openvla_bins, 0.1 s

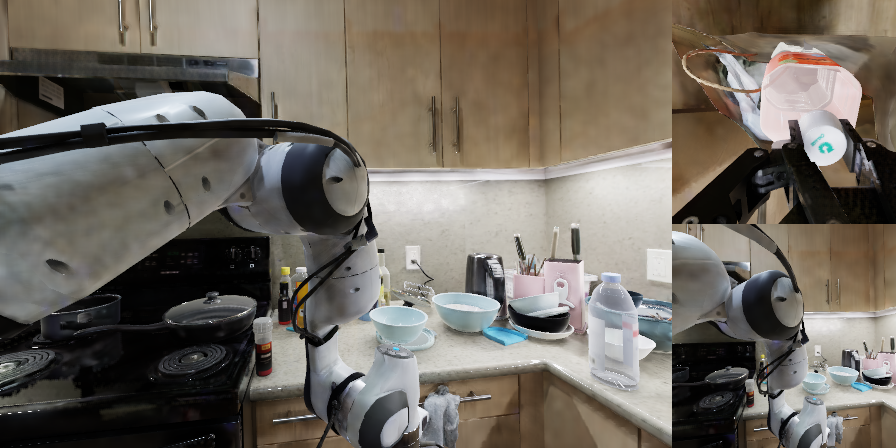R 115 582 518, 1 100 1, -100 2 -8, 32. Camera 396, -3 -100 -1

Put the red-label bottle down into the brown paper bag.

128 128 128 128 128 128 0
